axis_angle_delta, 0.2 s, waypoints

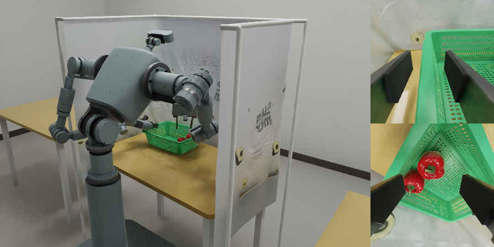R 453 65 171, 15 23 -96, -70 71 6, 80. L 464 342 112, 94 0 -33, 0 -100 0, 45. Camera -968 -1154 874, 72 61 -34, 65 -76 0

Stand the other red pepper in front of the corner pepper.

right position: 0.1 -0.3 -0.2; rotation: -0.11 -0.37 -0.92 0.4; gripper: 7.9
left position: 0.8 0.0 3.1; rotation: -0.01 -1.00 0.00 5.5; gripper: 4.5
